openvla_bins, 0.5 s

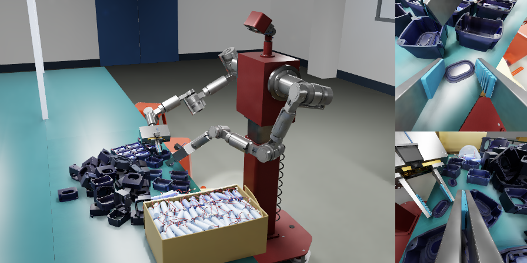R -184 98 2003, 26 68 -68, -96 9 -27, 0. L -127 142 2010, -67 47 58, 50 -29 81, 46. Camera 840, 0 -94 -34

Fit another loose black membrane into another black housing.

128 128 128 128 128 128 0 130 124 121 127 114 122 75
